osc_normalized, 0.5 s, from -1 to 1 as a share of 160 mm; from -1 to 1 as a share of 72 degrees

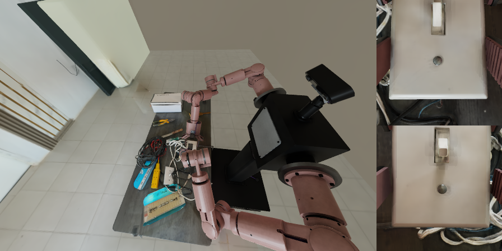R 410 8 149, 2 38 -93, 100 -4 1, 78. L 411 53 152, -3 -50 -87, -100 3 1, 69. Camera 390 376 865, 7 -60 -80, -99 -12 0

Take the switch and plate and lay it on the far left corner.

[0.005, 0.000, 0.073, 0.000, 0.000, 0.000, -1.00, 0.000, 0.000, 0.000, 0.000, 0.000, 0.000, -0.39]
